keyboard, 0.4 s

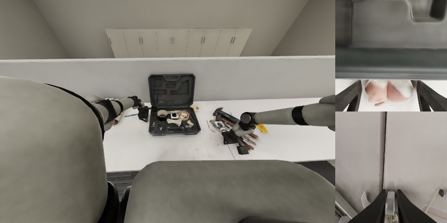R 393 593 294, 0 100 -1, -99 0 -12, 13. L -174 594 511, 17 99 1, 5 0 -100, 60. Base. Camera 607, 0 71 71, 100 0 0

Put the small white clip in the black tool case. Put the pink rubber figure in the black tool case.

R> x13 L> d1 s2 x52
